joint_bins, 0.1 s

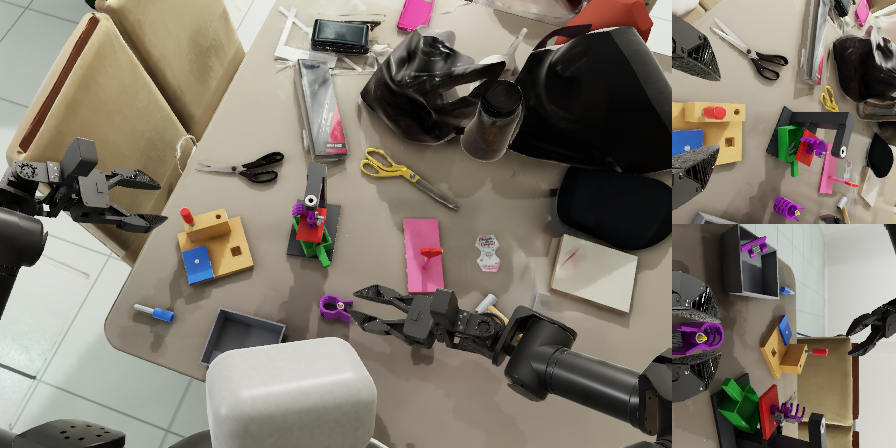R joints -85 -70 130 -114 -54 -23 13, 360 -78 103, 29 89 -35, 95 -31 0, 30. L joints -26 61 -11 -98 22 36 -73, 505 304 189, 29 -70 -66, -93 -38 0, 65. Camera 32 -48 1164, 42 2 -91, 7 -100 1

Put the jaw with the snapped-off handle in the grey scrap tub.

128 128 128 128 128 128 128 83 128 128 128 128 128 128 128 183
